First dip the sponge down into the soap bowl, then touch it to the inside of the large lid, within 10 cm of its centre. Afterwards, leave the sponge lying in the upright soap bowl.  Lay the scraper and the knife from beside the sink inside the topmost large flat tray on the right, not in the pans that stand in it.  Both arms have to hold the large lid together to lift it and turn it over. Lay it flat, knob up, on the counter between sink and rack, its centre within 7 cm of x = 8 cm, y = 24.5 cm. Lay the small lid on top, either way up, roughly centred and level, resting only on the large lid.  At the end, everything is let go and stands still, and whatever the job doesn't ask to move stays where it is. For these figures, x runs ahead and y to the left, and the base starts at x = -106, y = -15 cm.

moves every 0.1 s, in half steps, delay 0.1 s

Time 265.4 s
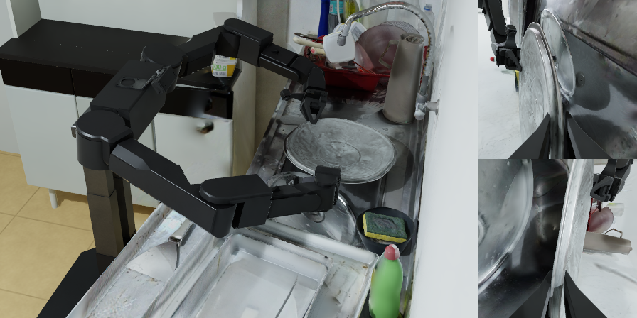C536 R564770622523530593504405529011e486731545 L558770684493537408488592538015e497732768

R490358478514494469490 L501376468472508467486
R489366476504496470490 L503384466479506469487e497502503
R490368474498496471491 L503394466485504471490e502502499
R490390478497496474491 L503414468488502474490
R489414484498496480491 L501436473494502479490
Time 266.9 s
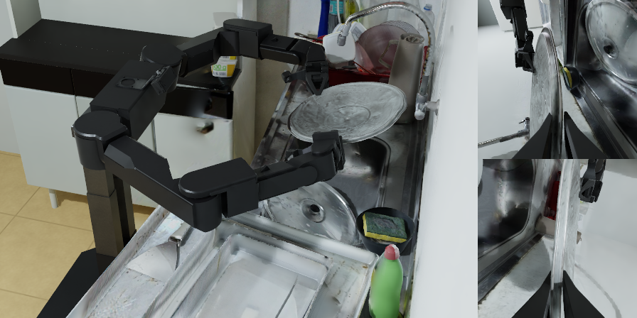C536 R563738613529522593480406528009e477720536 L559744674496522403513597522012e497731768

R496500507
R488500503499498496491 L496504495501500496490
R482500501498500494491 L490506488500500492490
R465502493496500487491 L477514479496504487490
R452504491494500479491 L469522478494504481490
R438510489493502475491 L459530474493506477490
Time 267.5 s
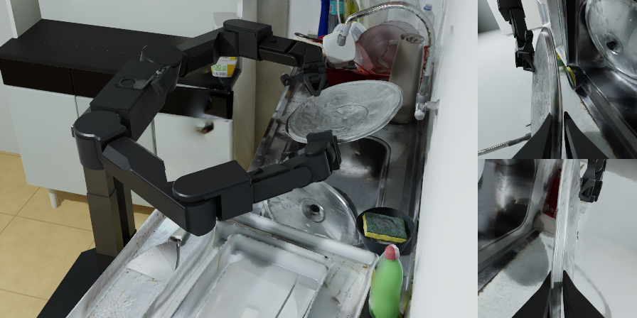C536 R559737610532521592472409530009e473720532 L557744672497520402523595519012e497731768

R430512489492502471491 L455532473492506473490
R430516487490502472491 L456536471492506473490
R434516488490500474491 L458536470492506473490
R439516490490500474491 L463534473492504473490
R443514489492500471491 L467534472492504473490
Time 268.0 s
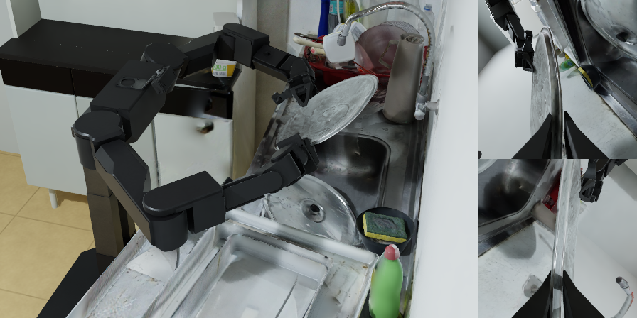C536 R544735604543518588446426541009e457720521 L548748664498512401554583509012e497736768

R447514488490498472491 L473532470492504473490
R451514487490498474491 L477530469491504476490
R455510490490498474491e461522480 L482526472490504474490
R458510491490498474491e463524481 L484524473490502474490
R465510493492498473491 L491520476488502472490
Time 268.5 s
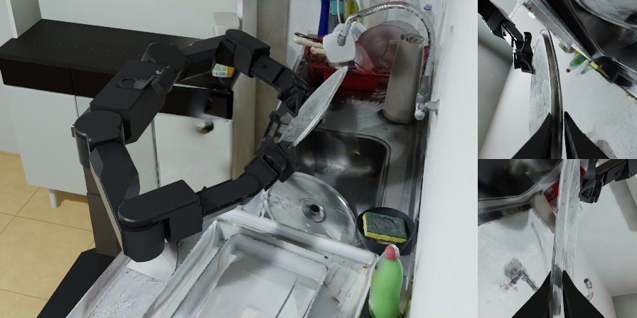C536 R534735599548514587429448548009e447722516 L543752658499504400575566502012e498741766

R469508494492498471491 L493516477488502472490e510540485
R476508496492498473491 L502514479488498474490
R478506496490498474491 L502510479486498475490
R483504499492496473491 L507508481486498473490
R485504498492496473491 L509504481486498473490
